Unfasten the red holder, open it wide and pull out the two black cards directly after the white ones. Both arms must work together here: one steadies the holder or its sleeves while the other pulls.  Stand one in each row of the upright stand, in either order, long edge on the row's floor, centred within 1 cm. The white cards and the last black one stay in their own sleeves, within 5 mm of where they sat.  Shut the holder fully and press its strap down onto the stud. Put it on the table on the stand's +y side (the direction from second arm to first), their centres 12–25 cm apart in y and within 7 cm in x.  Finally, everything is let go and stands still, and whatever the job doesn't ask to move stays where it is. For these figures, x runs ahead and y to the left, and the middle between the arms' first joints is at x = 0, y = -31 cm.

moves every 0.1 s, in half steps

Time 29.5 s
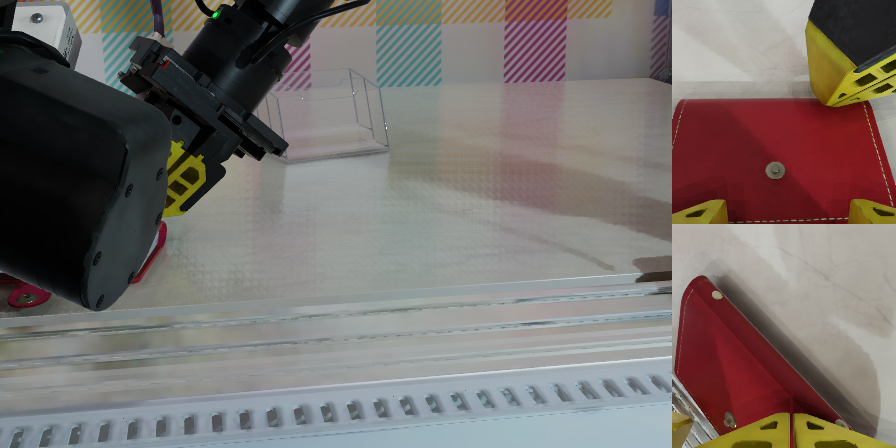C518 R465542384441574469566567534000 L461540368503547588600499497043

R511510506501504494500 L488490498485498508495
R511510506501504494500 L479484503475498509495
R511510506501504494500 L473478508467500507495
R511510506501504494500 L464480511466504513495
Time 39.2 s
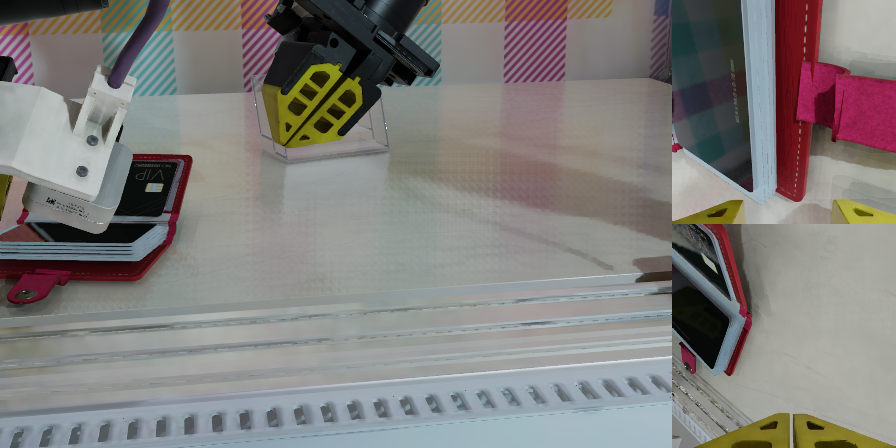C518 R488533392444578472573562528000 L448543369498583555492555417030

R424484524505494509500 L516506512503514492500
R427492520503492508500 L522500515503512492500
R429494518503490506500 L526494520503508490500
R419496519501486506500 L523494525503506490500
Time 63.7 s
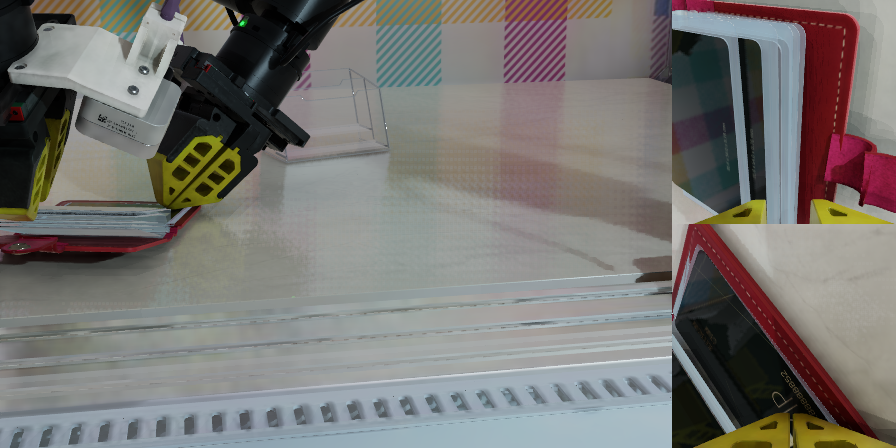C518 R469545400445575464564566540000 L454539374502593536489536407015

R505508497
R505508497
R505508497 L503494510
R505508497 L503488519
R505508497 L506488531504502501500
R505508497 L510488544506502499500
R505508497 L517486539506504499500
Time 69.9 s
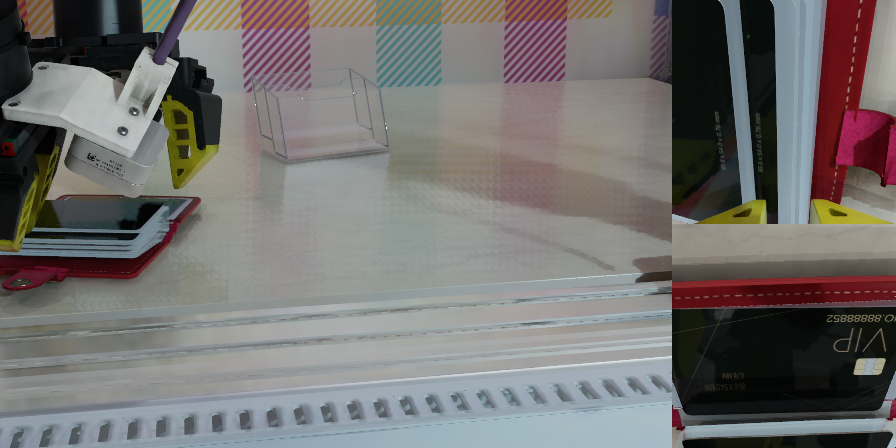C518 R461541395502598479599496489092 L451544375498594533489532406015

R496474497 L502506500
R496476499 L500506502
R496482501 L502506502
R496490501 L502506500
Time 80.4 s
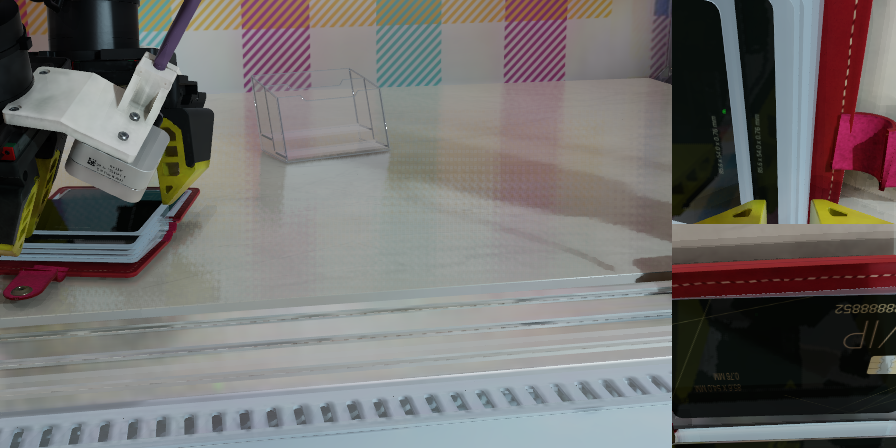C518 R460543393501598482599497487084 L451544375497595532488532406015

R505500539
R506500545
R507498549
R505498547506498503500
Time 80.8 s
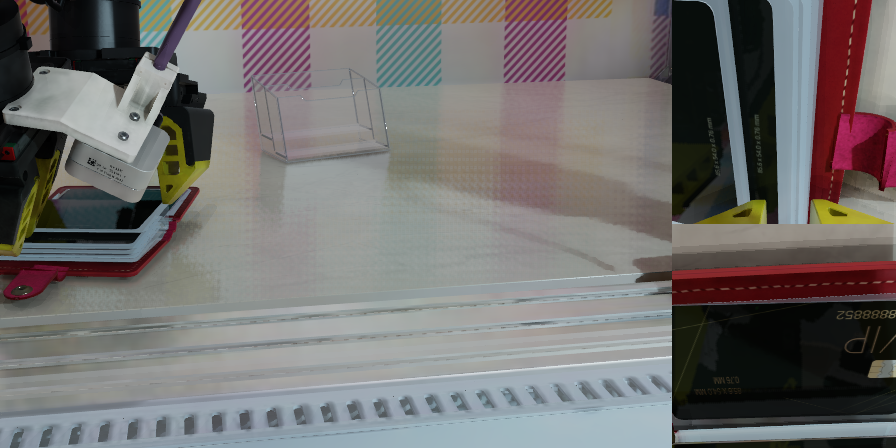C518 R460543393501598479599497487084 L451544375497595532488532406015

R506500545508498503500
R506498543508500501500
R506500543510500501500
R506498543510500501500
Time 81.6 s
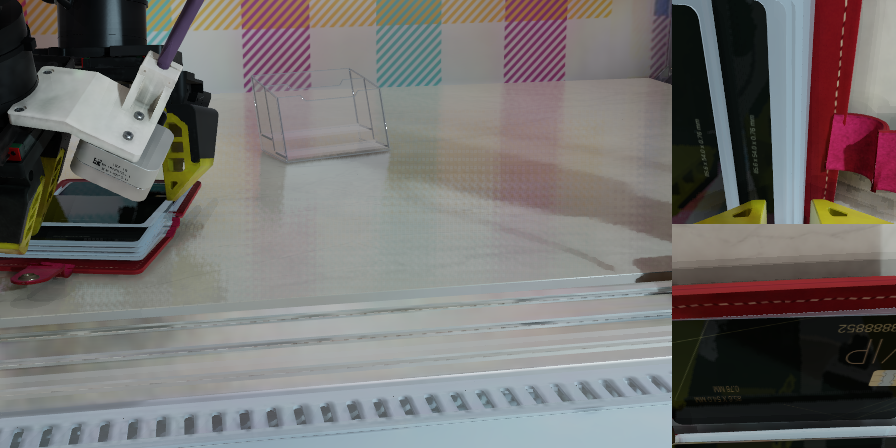C518 R460543395500598478599498488084 L452544376498594534489533406015

R501500524510500499500 L497502495
R499500518508500499500 L497500495
R499500510506500499500 L497500495
R499502506 L497500495
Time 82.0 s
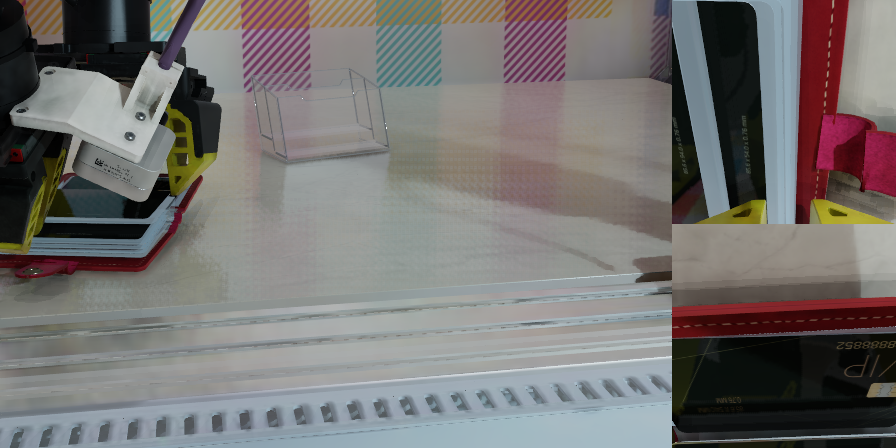C518 R461543397500598480599498488084 L452544376498594535489534407015

R499504504 L497500494
R499504504 L497500494
R499502504 L497500495
L497500495
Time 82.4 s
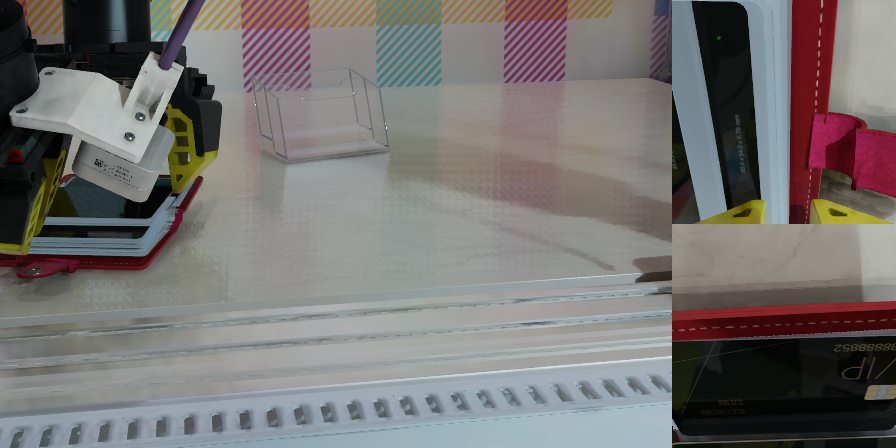C518 R461543398500599483599498488084 L452544376498594534489534407015

R499502496 L497500495
R499504492 L499500496
R499504492 L498500498
R499504492
R499504492 L498496498
R499504492 L498494500
R499504492 L499494506
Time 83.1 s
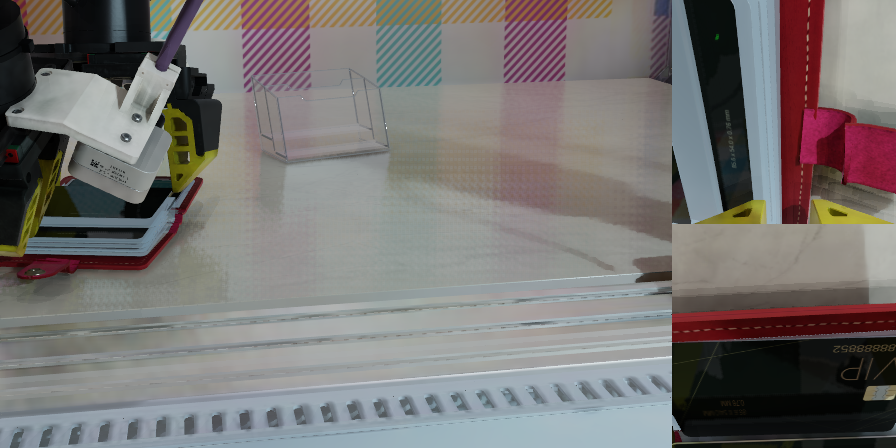C518 R461543399500599484599498488084 L451544375498594533489533406015

R501502494 L502494512
R501502494 L506492517
R501502496 L507492521
R501502496 L507494521
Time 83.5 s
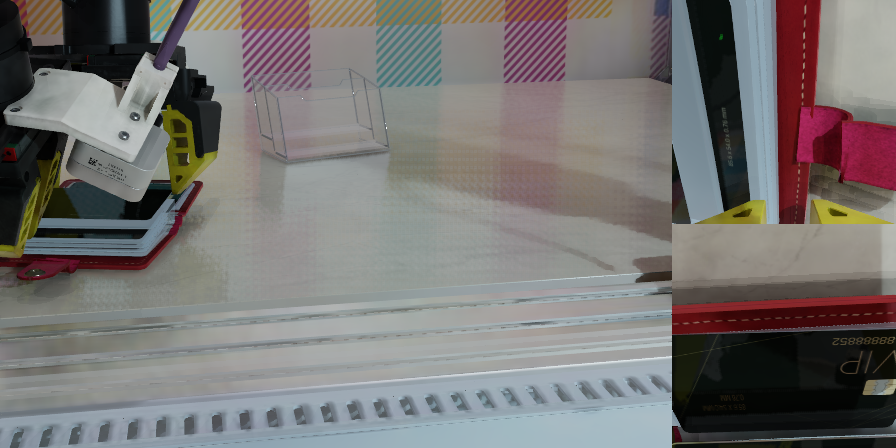C518 R461543398500599483599498488084 L451545375498595531489531406015

L507496521
L507498519
L507500519
L507502519
L507502521506500501500
L507504521506500499500
L507504521506500499500
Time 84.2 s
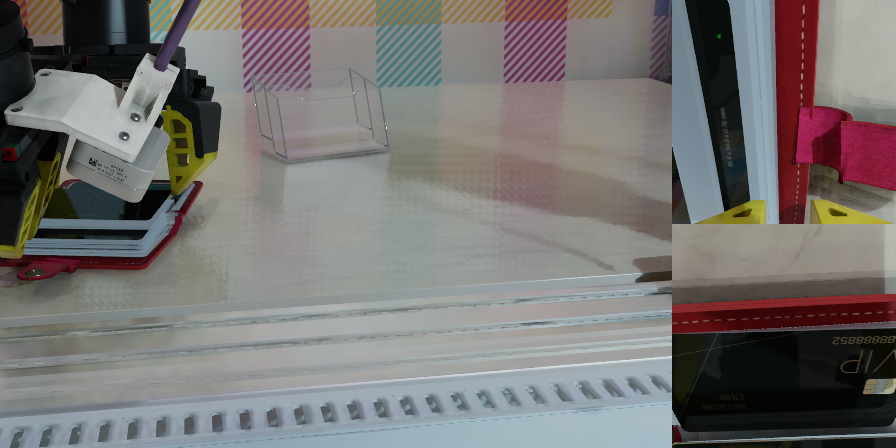C518 R461543398500599483599498488084 L451545375498595531489530405015

L509506521508500499500
L509506521508500499500
L509506521508500499500
L507506521508500499500
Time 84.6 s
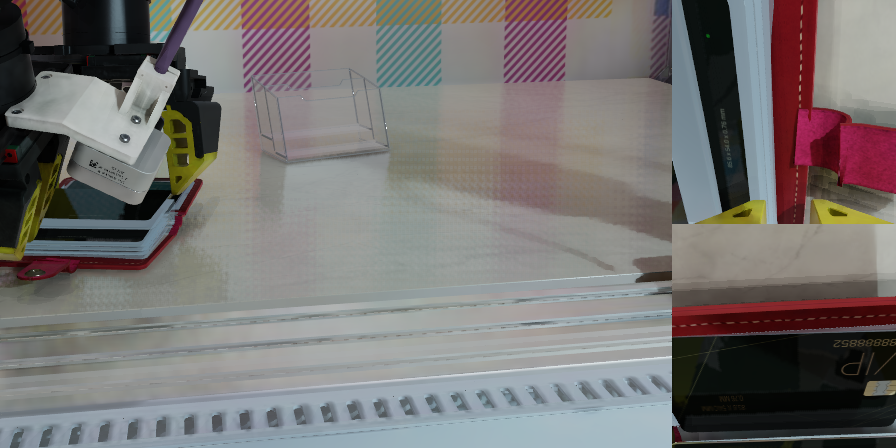C518 R461543398500598483599498488084 L451545375498595530489530405015

L505506519508500499500
L505506519508500499500
L505506519508500499500
L505506519508500499500
L505506519508500499500
L505506519508500499500
L505506519508500499500
L505506519508500499500
L505506519508500499500
L505506519508500499500
L505506519508500499500
L505506519508500499500
L505506519508500499500
R501500506 L505506519508500499500
R503500510 L505506519508500499500
R502500514 L505506519508500499500
R503498521 L505506519508500499500
R503498525 L505506519508500499500
R502498527 L505506519508500499500
R503496521 L505506519508500499500
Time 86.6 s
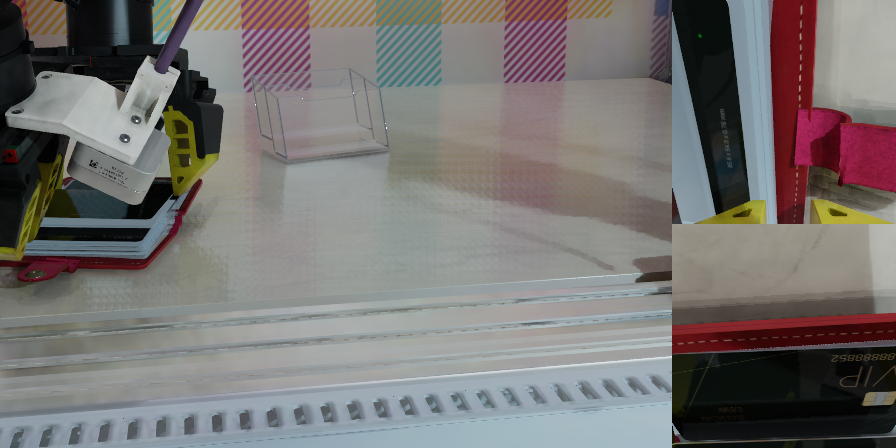C518 R461543399500598481599498487084 L451545375498595530489530405015

R501494520 L505506519508500499500
R501496520 L505506519508500499500
R501496520 L505506519508500499500
R501496520 L505506519508500499500
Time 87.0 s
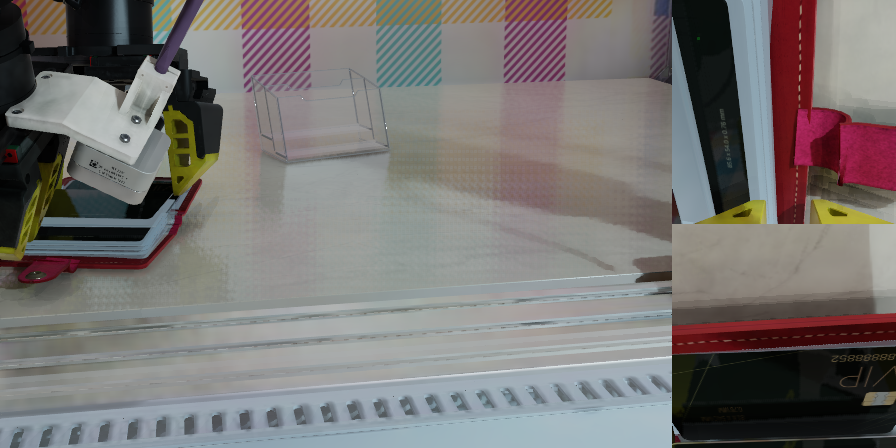C518 R461543399500598480599498488084 L451545375498595530489530405015

R501496520 L505506519508500499500
R503496519 L505506519508500499500
R504496517 L505506519506500499500
R504496517 L506506517506500499500
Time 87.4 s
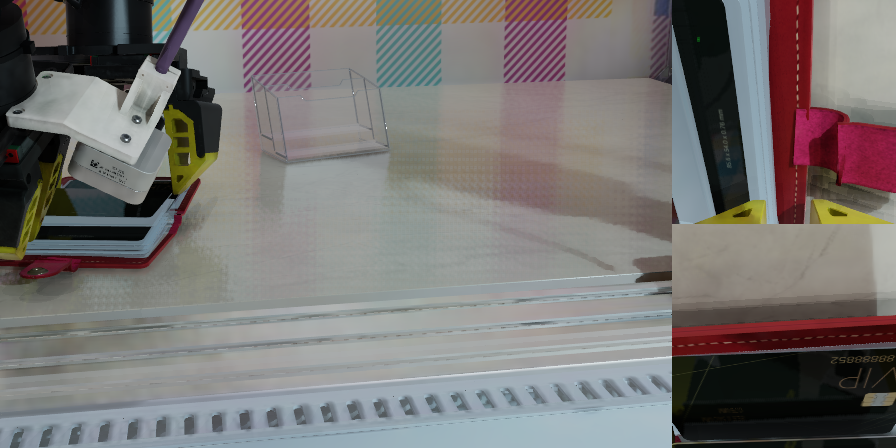C518 R461543400500598480599498488084 L451545375498595531489530405015

R504496515 L506506517506500499500
R501498504 L506506517506500499500
R499498492 L506506517506500499500
R499500490 L506506517506500499500
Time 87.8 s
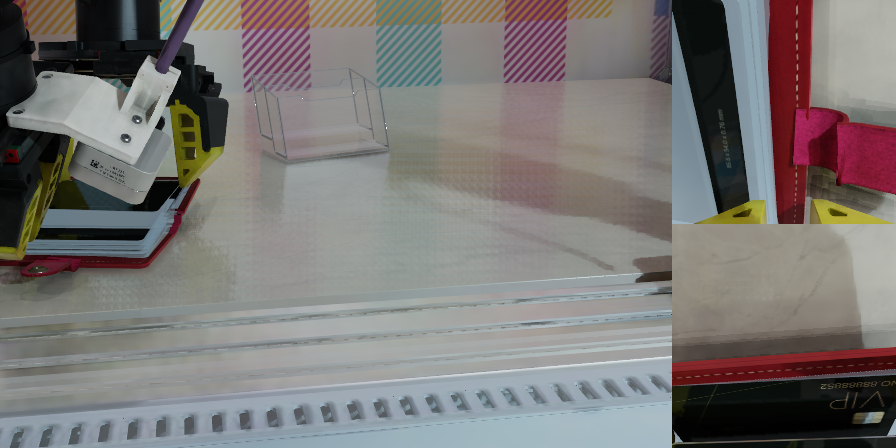C518 R461543403499598482599498487084 L451545375498595531489530405015

R499500490 L506506517506500499500
R499500490 L506506517506500499500
R499500492 L506506517506500499500
R501500494 L506506517506500499500
R501500494 L506506517506500499500
R501500496 L506506517506500499500
R501500496 L506504517506500499500
R501498504 L506506517506500499500
R502498512 L506506517506500499500
R503496521 L506506517506500499500
R504496527 L506506517506500499500
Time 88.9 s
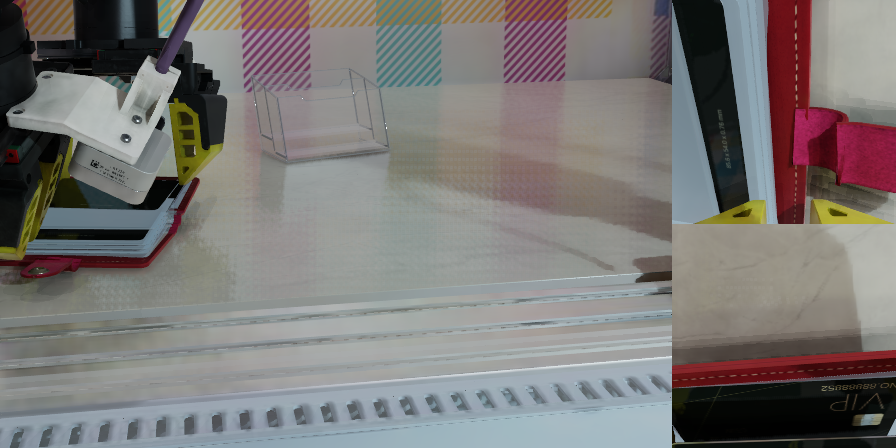C518 R461543404500599484599498487084 L451545375498595531489530405015

R504498527 L506504517506500499500
R506496529 L506504517506500499500
R508496529 L506506517506500499500
R512488532497502504500 L508506517506502499500
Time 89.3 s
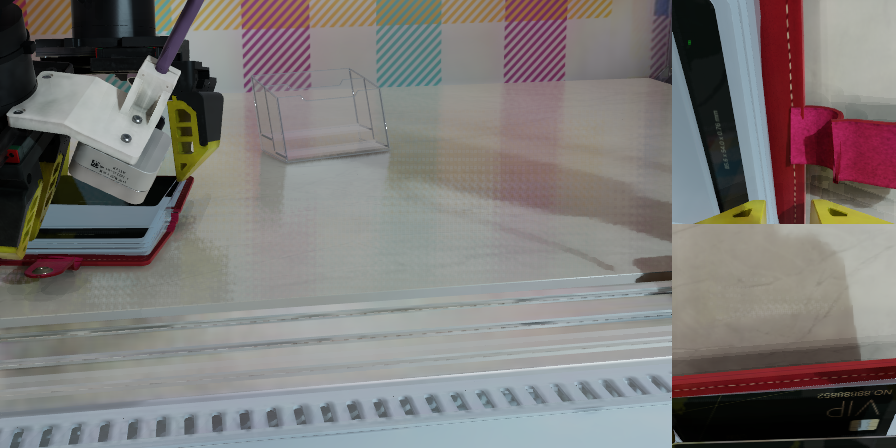C518 R460542406500599484599498489084 L451545376498595531489531405015

R512480532 L508506517506502499500
R511482524 L508504517506502499500
R508482515 L508504517506502499500
R509492509 L508504517506500499500
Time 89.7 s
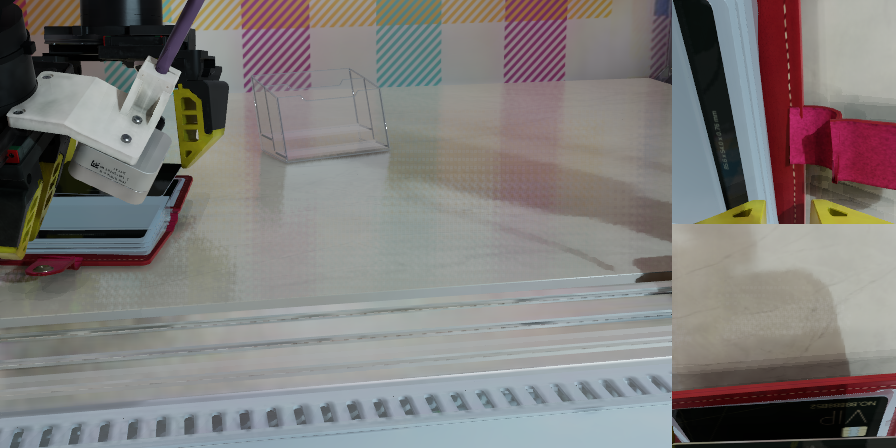C518 R461541409499599485599500488084 L451545376498595531489531405015

R507494505494500501500 L508506517506500499500
R507494505494500501500 L508504517506500499500
R507494505494500501500 L508504517506500499500
R506494503494500501500 L508504517506500499500
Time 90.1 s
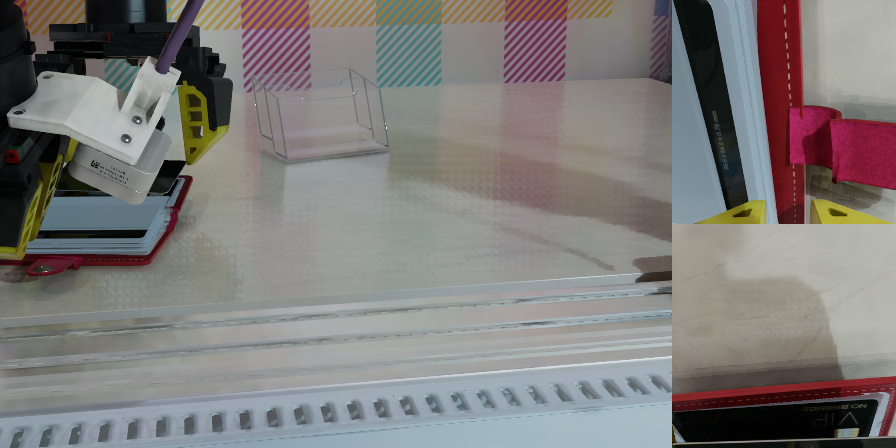C518 R462540410499599485599499488084 L451545376498595531489531405015

L508504517506500499500
R499502494 L508504517506500499500
R497504492 L508504517506500499500
R497506494 L508504517506500499500
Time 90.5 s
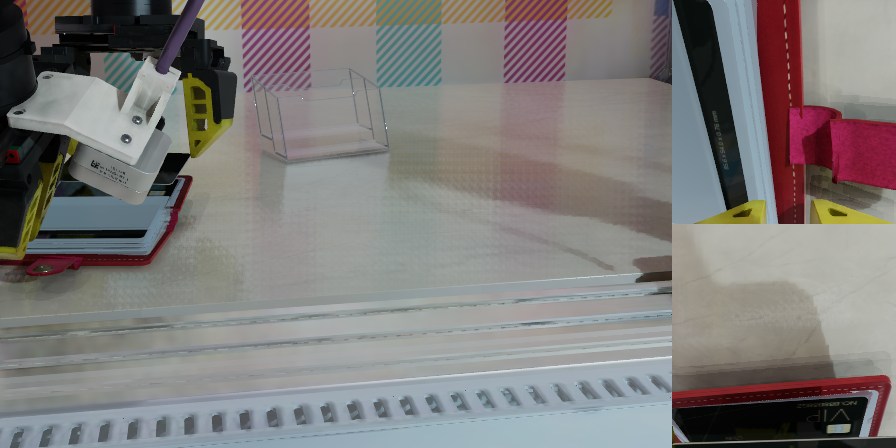C518 R462539410498599484599500488084 L451545376498595531489531405015

R499506496 L510504518506502497500
R499508496 L510504518506502497500
R498506498 L508504517506500499500
R500506498 L508506515506500499500
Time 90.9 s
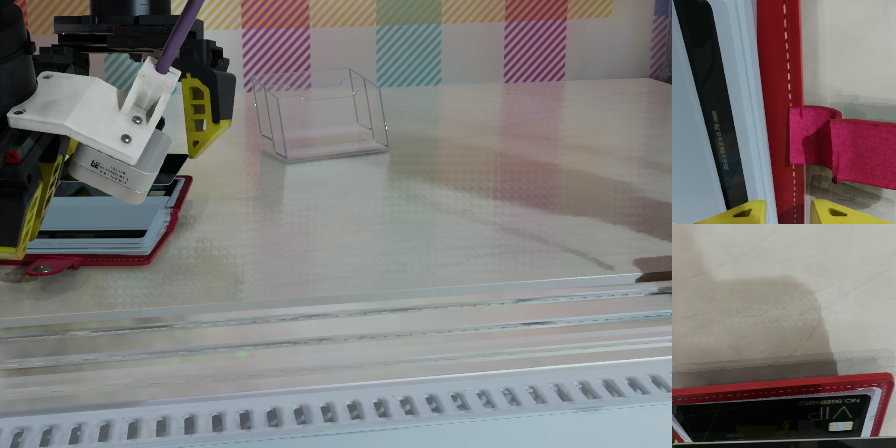C518 R462540410498599483599500488084 L451545376498595531489531405015

R500506498 L508506517506500499500
L508504517506500499500
L508504517506500499500
L508504517506500499500
R501492508502502502500 L508504517506500497500
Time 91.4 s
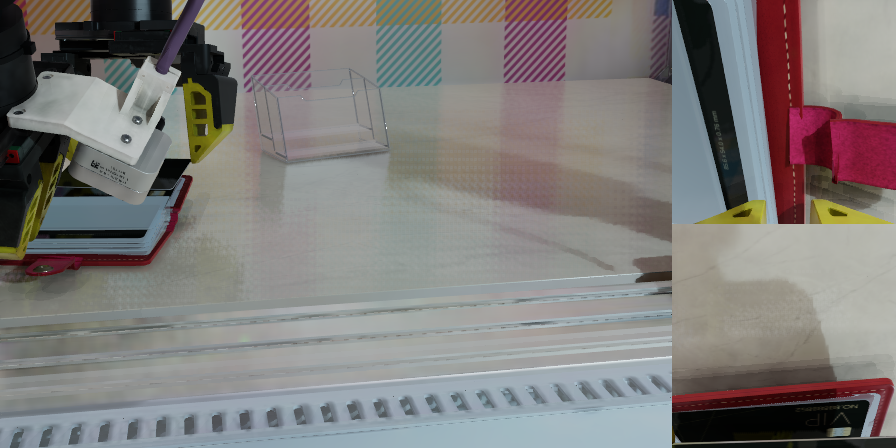C518 R462540410499598483599499488084 L451545376498595531489531405015

R500482514503502506500 L508504517506500499500
R496480514503500506500 L507502507507498495500
R496480512503500506500 L505498497507496493500
R492474513505500509500 L505492491509494491500
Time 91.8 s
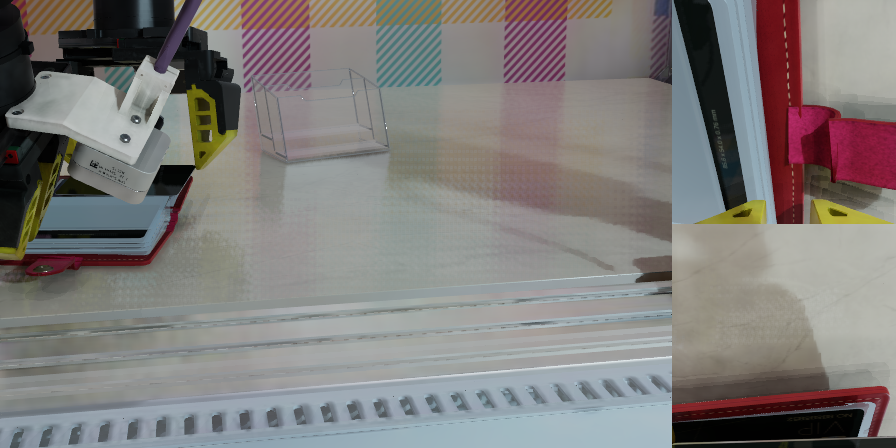C518 R463541410500598482599497488084 L451545375499595531490531406015

R492474513505502509500 L502486486511492491500
R492474513505502509500 L510468499523492491500
R492474513505502509500 L516456512533492493500
R492474511505502509500 L511462522531492494500
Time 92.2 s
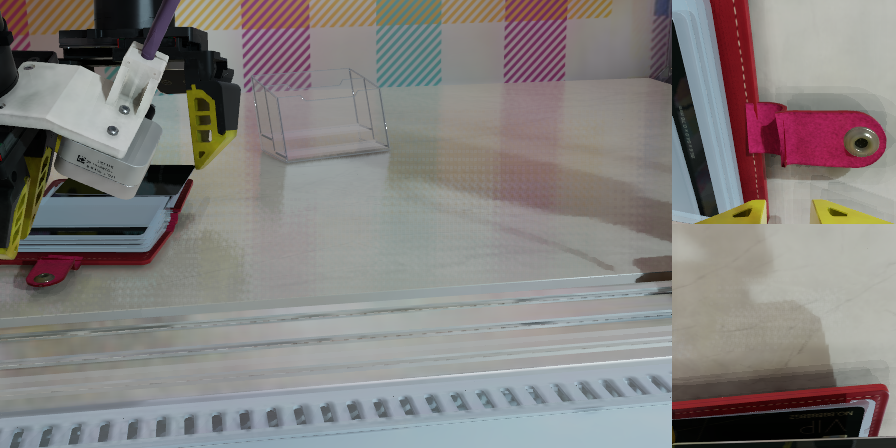C518 R463541410500598482599498488084 L452543370502594535489535407015

R493474509503500506500 L507466533537490497500
R495476505503500506500 L508466544541490496500
R495480503 L512468544545492494500
R498486500 L514470542539490493500
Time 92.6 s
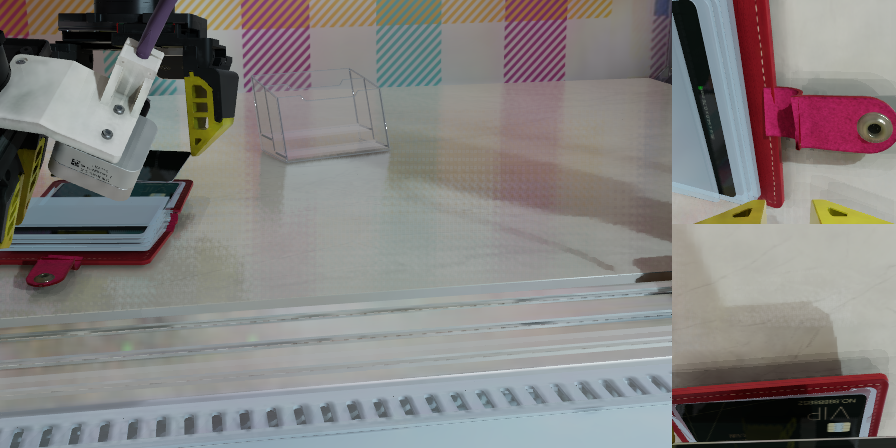C518 R462538411497599484599501488084 L451542371500589545488544411015

R500496500 L518466545540490491500
R502504498 L524464548540492487500
R502508498 L526462548544492486500
R500506498 L528462546544494486500
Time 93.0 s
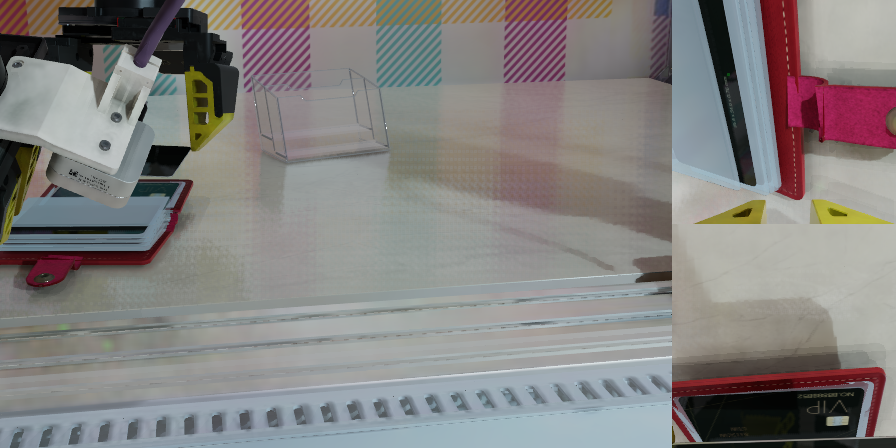C518 R462538411497599484599501488084 L450541373498584554487553416015

L530462543539492483500
L529464540533492482500
L525468536527492484500
L526470532522494485500
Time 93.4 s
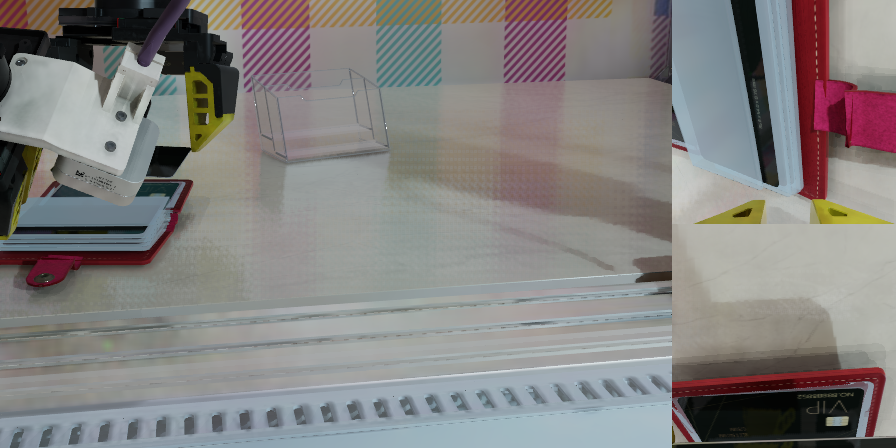C518 R462538411497599484599501488084 L451540375498581559487558420015

L526470530520494485500
L526470530520494485500
L525474526518494484500
L521478521514496488500
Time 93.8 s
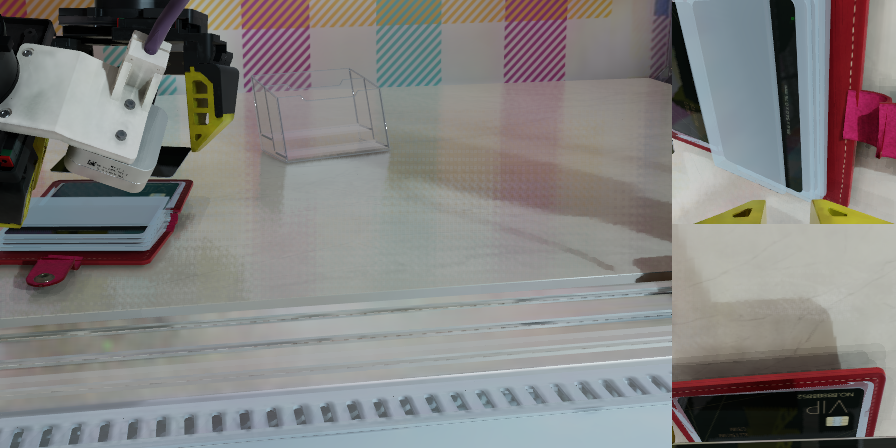C518 R462538411497599484599501488084 L452538377499578563490562422015

L518482515510498489500
L513488508507498493500
L509492505
L506496501
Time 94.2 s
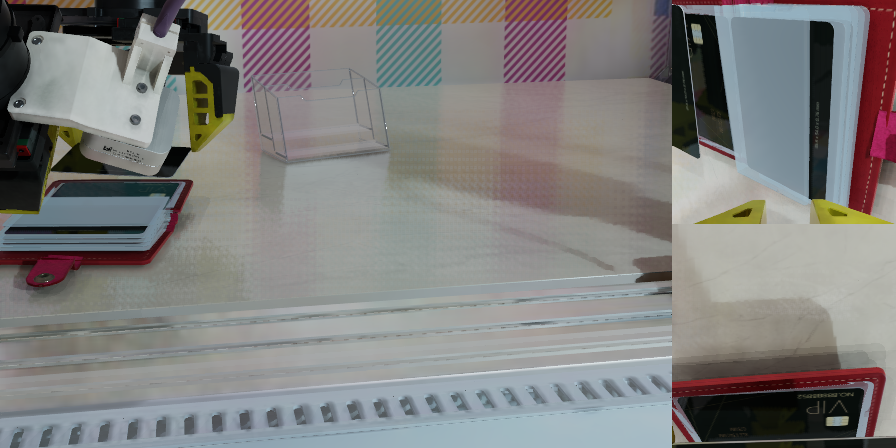C518 R462538411496599484599502488084 L454536378502575566494566426015

hold
hold
hold
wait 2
R513478508508496499500
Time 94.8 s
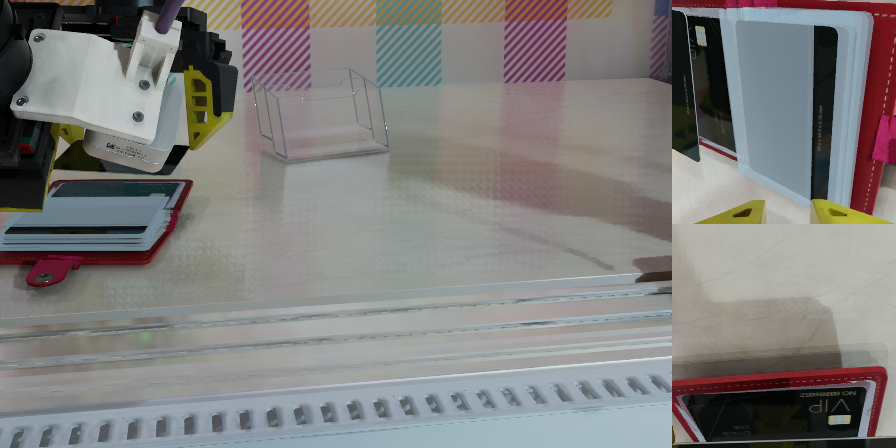C518 R462538411496599484599502488084 L454536378502575567495567426015

R524454517518492501500
R539436528528486502500
R545418537538482505500
R550420549545480508500
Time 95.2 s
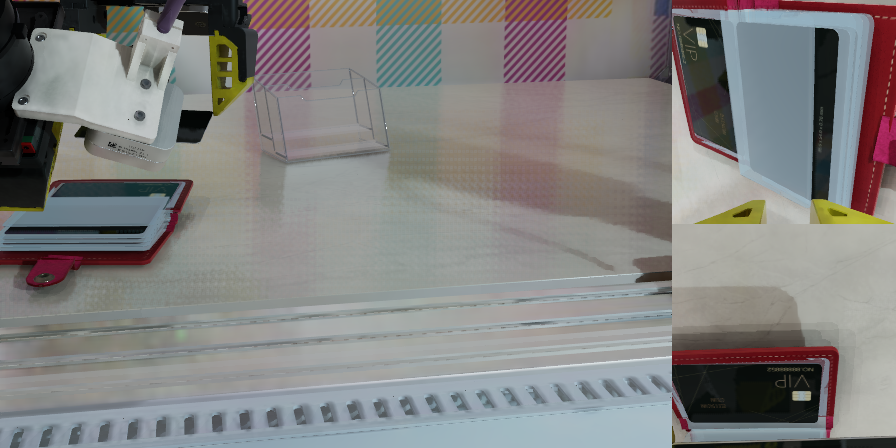C518 R467530412496600492600504495084 L454536378502575567495567426015

R554434560551478509500
R557450567555478508500
R554456572557476508500
R550452574561476509500
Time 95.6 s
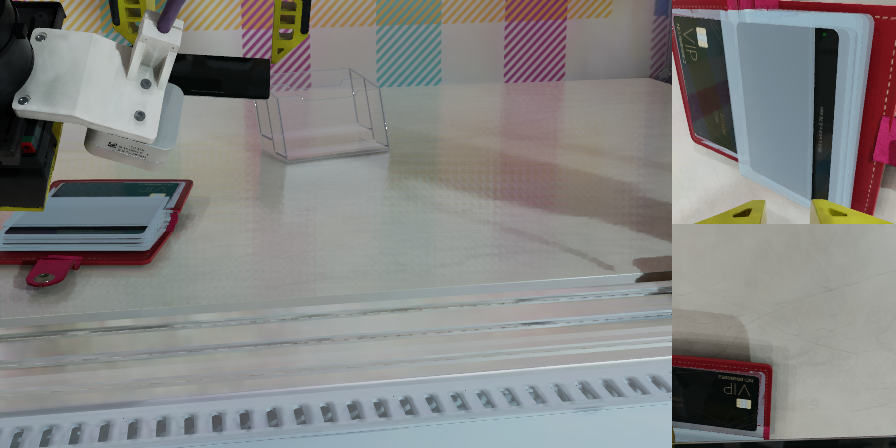C518 R477522417492599512599507508084 L454536378502575567495567426015

R548448575561476511500
R548454575563476511500
R548460575563476511500
R546470575563476511500
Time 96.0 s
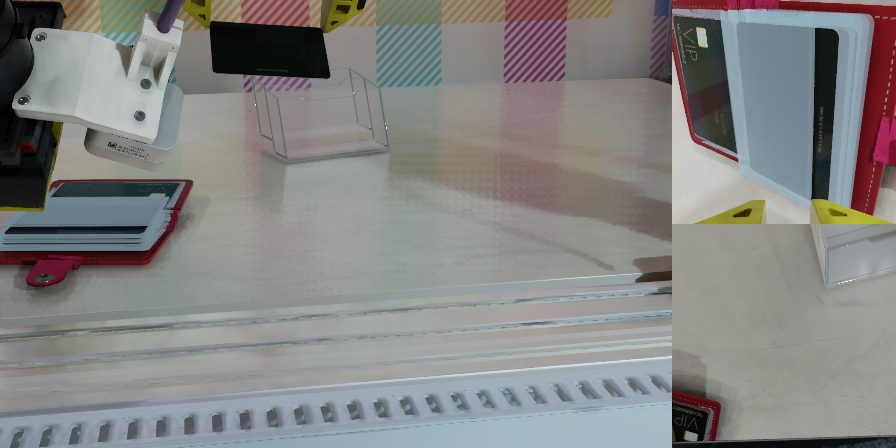C518 R487518424485593533597508522084 L454536378502575567495567426015

R544474577563476511500
R538474574563478513500
R529470569559480512500
R520466561553484511500
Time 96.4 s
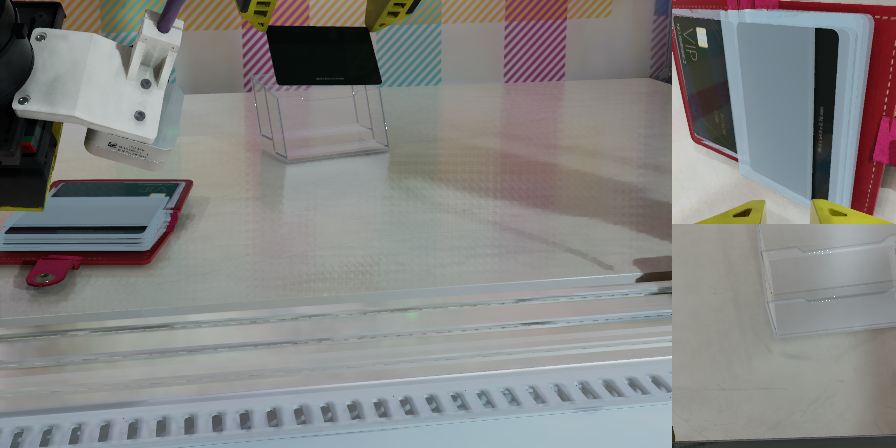C518 R496518430478584549593504535084 L454536378502575567495567426015

R505464551541490512500
R506466545537492511500
R509472540533494509500
R517476535531496508500
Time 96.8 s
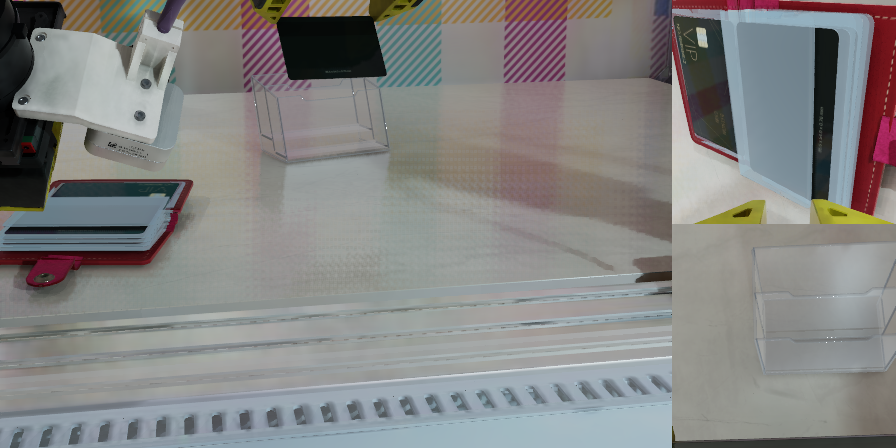C518 R497517434472577557591503542084 L454536378502575567495567426015

R516476532529498508500
R516474532529498508500
R514474530527498508500
R516474531527498508500
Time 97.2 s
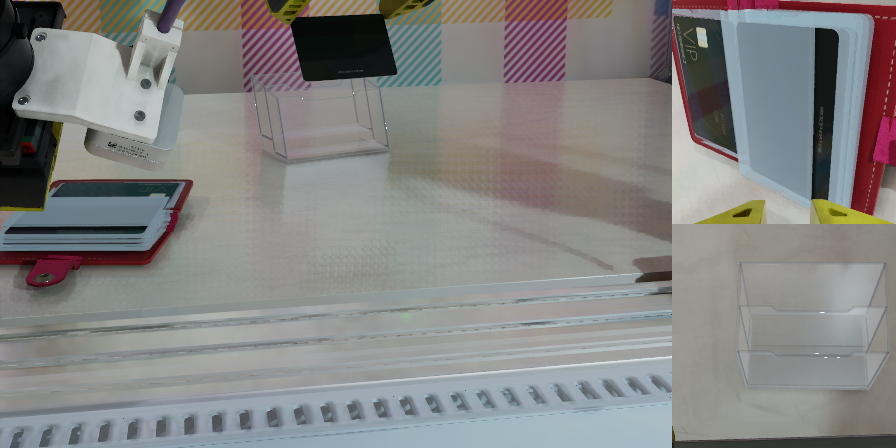C518 R499517436469573561589500545084 L454536378502575567495567426015

R511474526523500507500
R505476521519502509500
R502476516515502508500
R502480514513504508500
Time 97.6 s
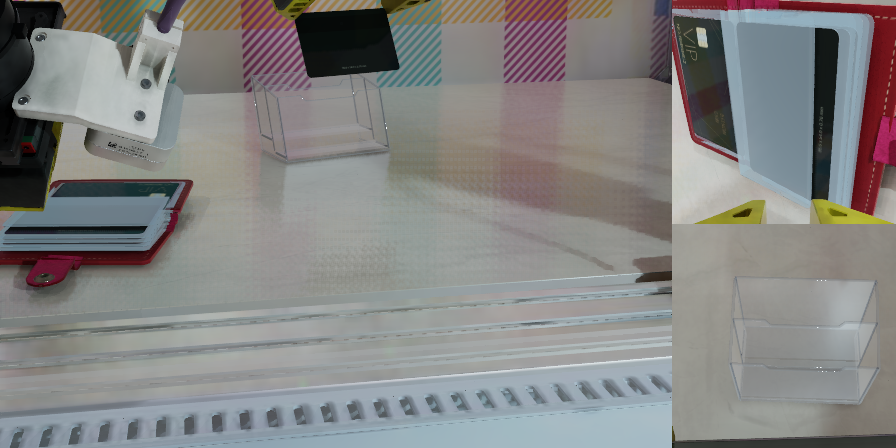C518 R500516438467570563589499546084 L454536378502575567495567426015

R504482513511504506500
R507484511511504506500
R505484511509504505500
R505486511507504505500
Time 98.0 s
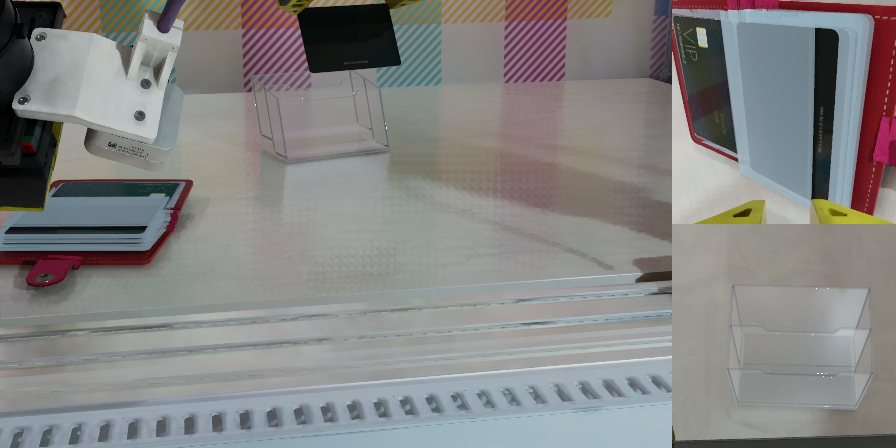C518 R500514438466568566589499546084 L454536378502575567495567426015

R501490508506504503500
R501496504
hold
hold
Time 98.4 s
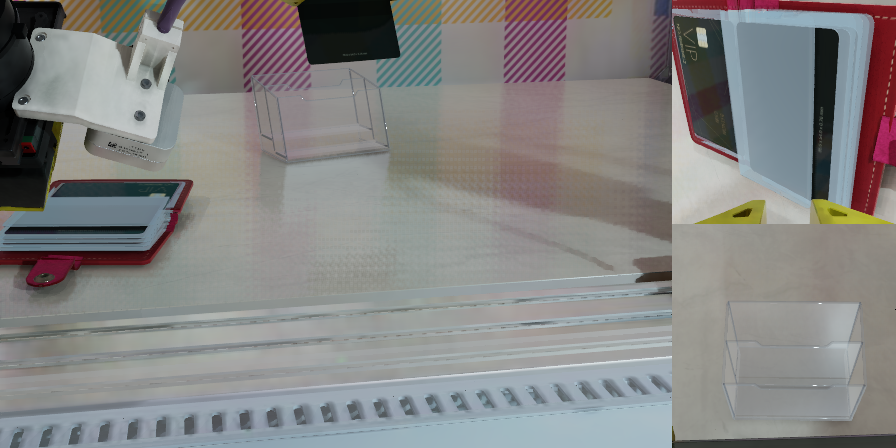C518 R500513440467566568590499545084 L454536378502575567495567426015

R498504498
R498504498
R498502498
hold
R498502498
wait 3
R488502527
R476502553
R472500557
R464500570500500500500
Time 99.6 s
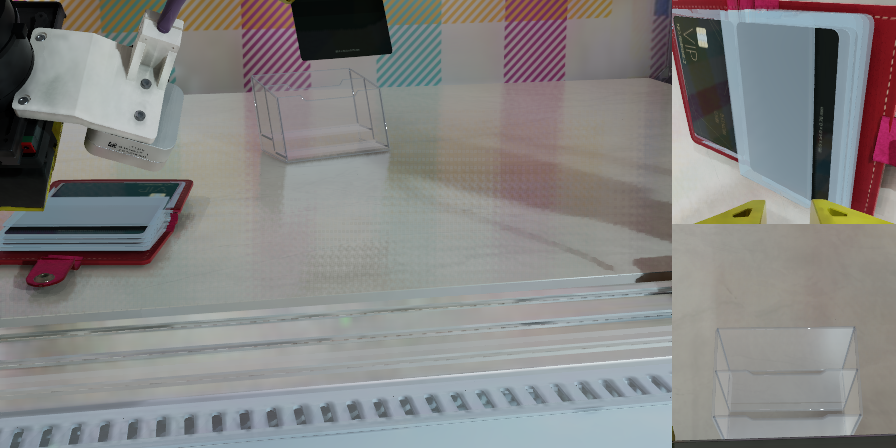C518 R499513446469565569591499542084 L454536378502575567495567426015

R460500571
R461502563
R463506565500496502500
R463512565
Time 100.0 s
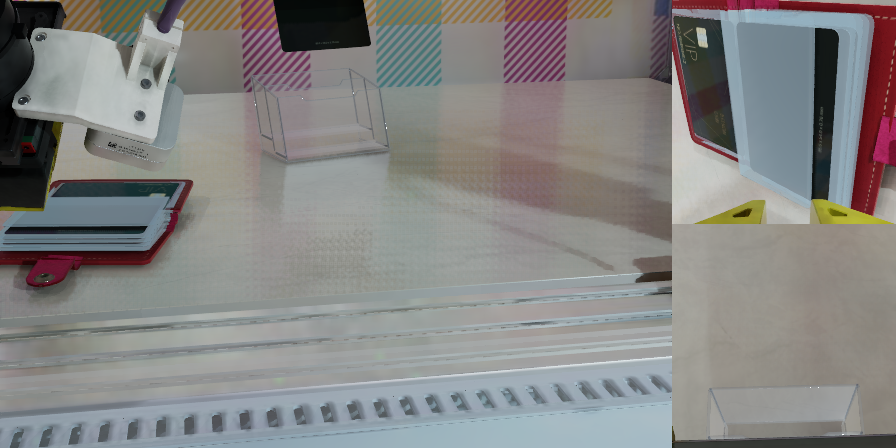C518 R494512455469564570591499541084 L454536378502575567495567426015

R458518567502494502500
R463526561502494502500
R472522539502494502500
R476510525502494502500
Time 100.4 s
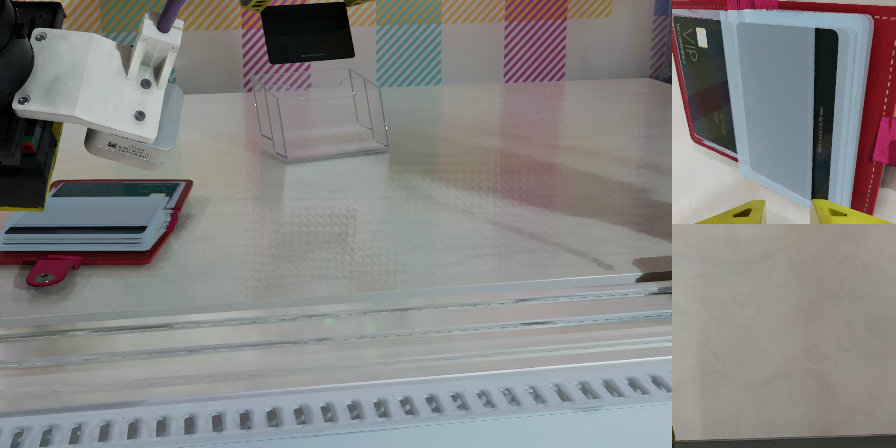C518 R491516462470565570591498541084 L454536378502575567495567426015

R482510516501494504500
R482518512503494505500
R485532508501494504500
R490548503
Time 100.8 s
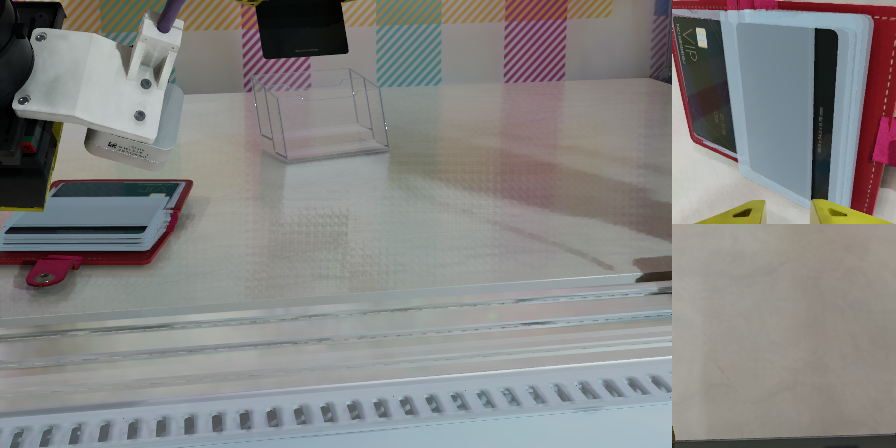C518 R490515463468562572591500541084 L454536378502575567495567426015

R494564497496494497500
R495568495496494497500
R492554497496494499500
R492546497
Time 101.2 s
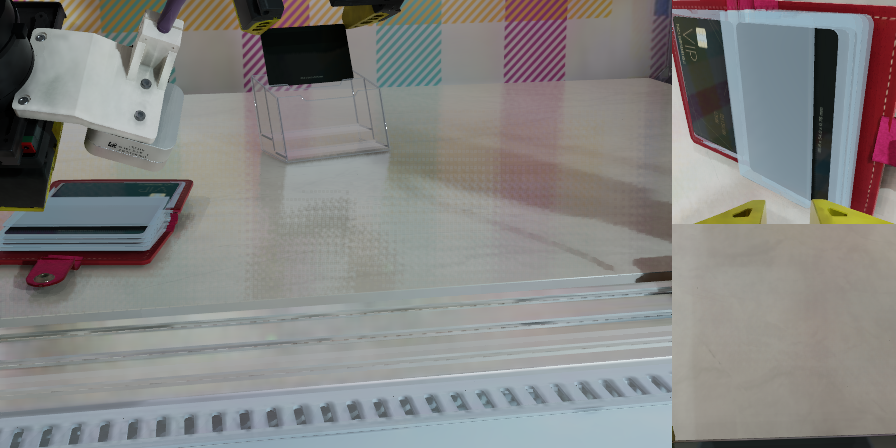C518 R491521462469563571591499541084 L454536378502575567495567426015

R490542499
R490540499
R490542497
R492544497496496497500
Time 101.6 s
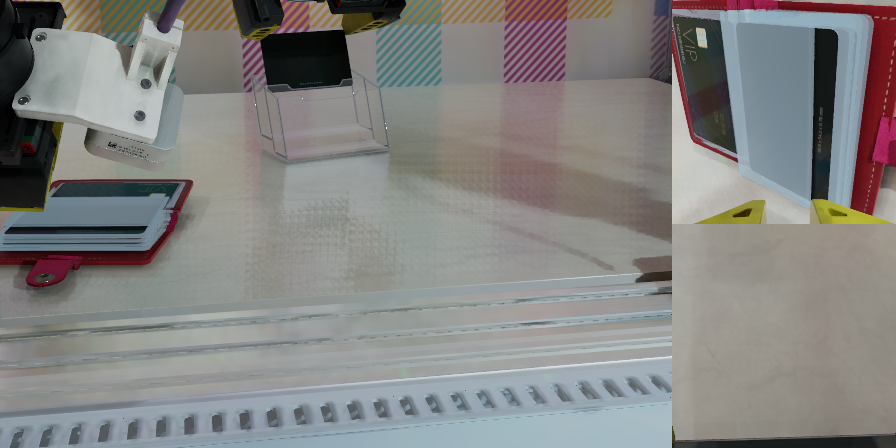C518 R491522462468562572591500541084 L454536378502575567495567426015

R493546495496496497500
R493548495496496497500
R495548495496496497500
R497546495
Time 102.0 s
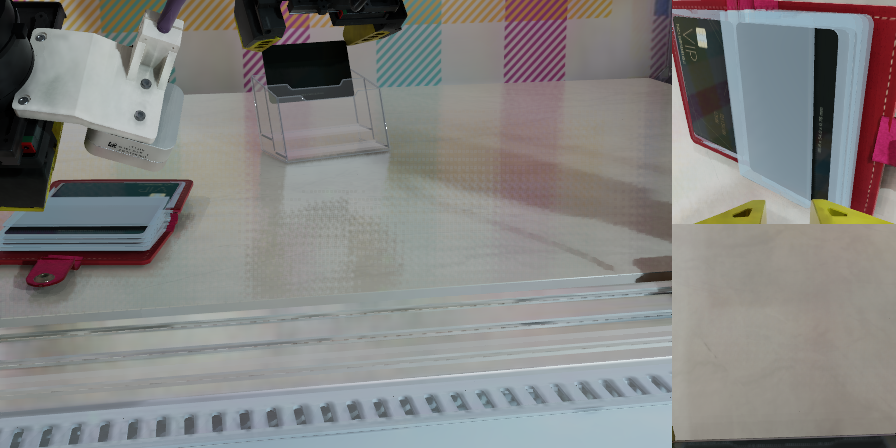C518 R491525462468562572591499541084 L454536378502575567495567426015

R496540497
R494536497
R494532499
R494532499
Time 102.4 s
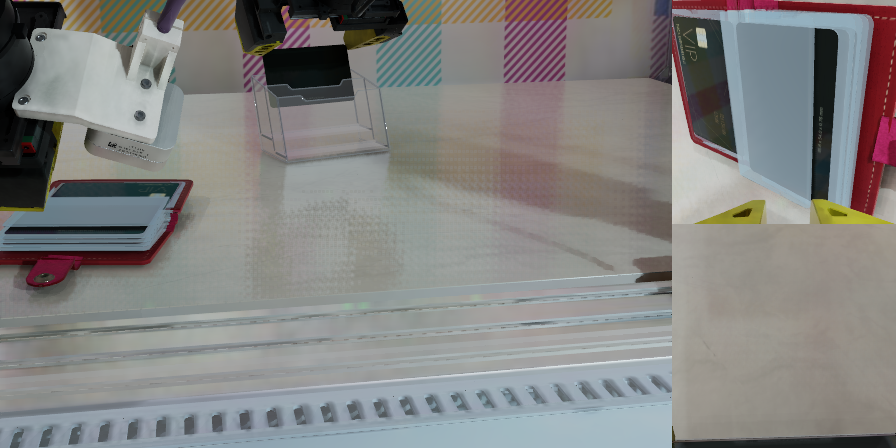C518 R492525462468562572591500541084 L454536378502575567495567426015

R494532497496496497500
R494534497494496497500
R497530495496496497500
R497518495
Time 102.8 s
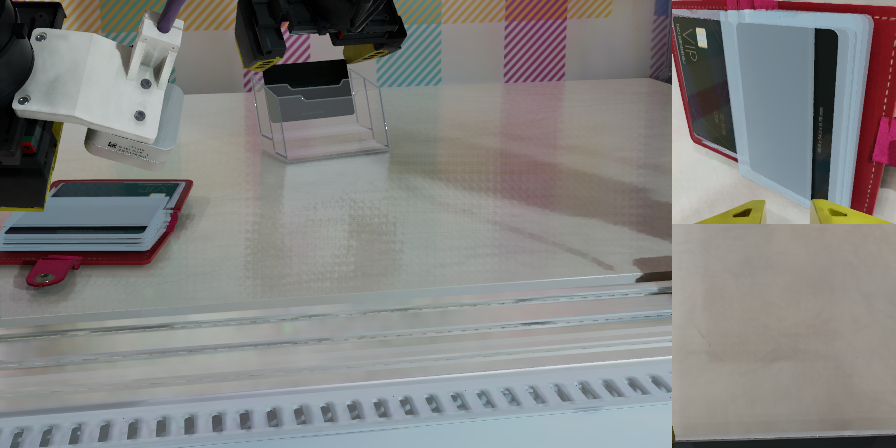C518 R491529462468563571591499541084 L454536378502575567495567426015

R496506497
R496498501
R496496501
hold
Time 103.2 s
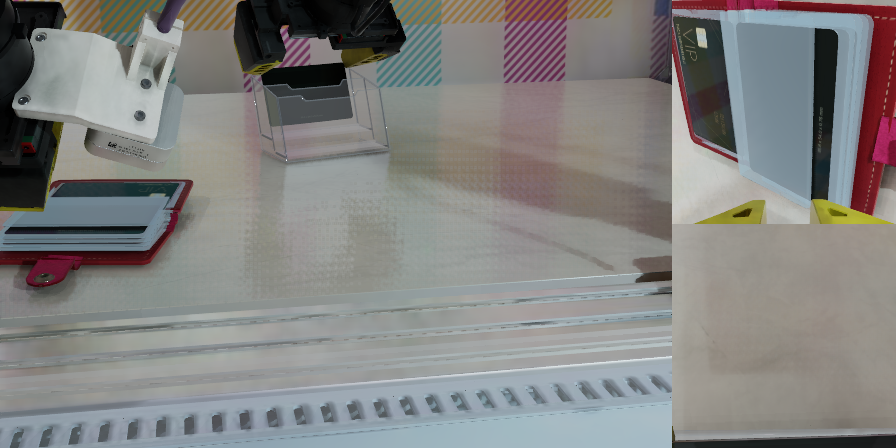C518 R491530461467563570590499543084 L454536378502575567495567426015

hold
hold
R500500502498500500514
R500500502500500500508
